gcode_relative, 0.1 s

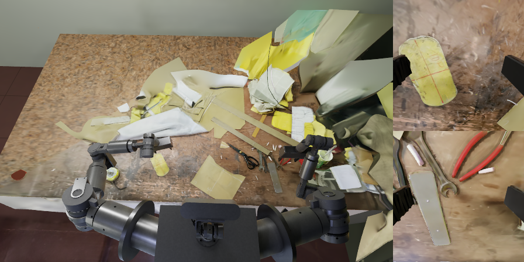R 422 -532 93, 2 2 -100, 0 -100 -2, 96. L 456 266 115, 18 -10 -98, 22 -97 14, 96. Camera -116 38 1419, 48 1 -88, 3 -100 0

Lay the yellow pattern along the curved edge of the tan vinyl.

T2 G91 G1 X-11.1 Y2.4 Z-12.4 A0.7 B2.1 C3.1 S96.0
